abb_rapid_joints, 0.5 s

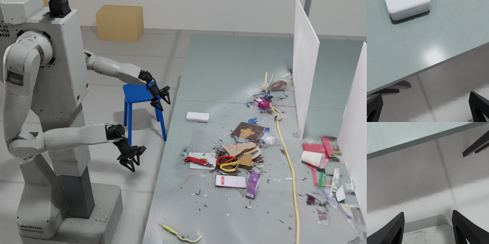R joints 17 -8 14 113 -55 -54 -59, 420 -162 70, 41 -9 -91, -24 -97 -2, 50. L joints -23 38 5 -97 20 32 24, 459 436 57, 60 -22 -76, -35 -94 -1, 89. Torso joints -219. Base. Head 0 38. Camera 863 -1533 1310, -12 82 -56, 99 15 0
T_ROB_R: MoveAbsJ [16.5,-8.3,14.4,112.7,-55.5,-54.1,-59.1], vmax, fine, tool0;
T_ROB_R: g_MoveTo 50.1;
T_ROB_L: MoveAbsJ [-22.7,38.5,5.4,-96.8,19.6,32.5,23.9], vmax, fine, tool0;
T_ROB_L: g_MoveTo 89.1;
Set_torso [-219.2];
Set_base [0.0,0.0,0.0];
Set_head [0.0,37.7];

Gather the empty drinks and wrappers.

T_ROB_R: MoveAbsJ [17.8,-15.4,20.1,113.8,-51.5,-51.6,-50.8], vmax, fine, tool0;
T_ROB_R: g_MoveTo 49.6;
T_ROB_L: MoveAbsJ [-15.7,46.4,2.7,-87.3,19.0,33.0,33.0], vmax, fine, tool0;
Set_torso [-203.5];
